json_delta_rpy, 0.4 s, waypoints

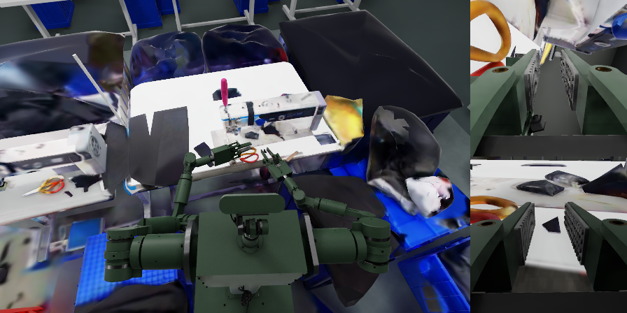R 613 -149 12, 91 37 -20, 38 -93 0, 29. L 613 -51 66, 41 -91 -11, 28 1 96, 20. Camera -188 42 1182, 55 -1 -83, -3 -100 -1

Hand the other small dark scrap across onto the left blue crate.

{"right": {"position": {"x": 0.2, "y": -0.2, "z": -1.3}, "rotation": {"roll": 0.0, "pitch": -0.5, "yaw": 0.0}, "grip": 0.29}, "left": {"position": {"x": 0.0, "y": -0.1, "z": 0.1}, "rotation": {"roll": 0.1, "pitch": 0.0, "yaw": 0.1}, "grip": 0.25}}
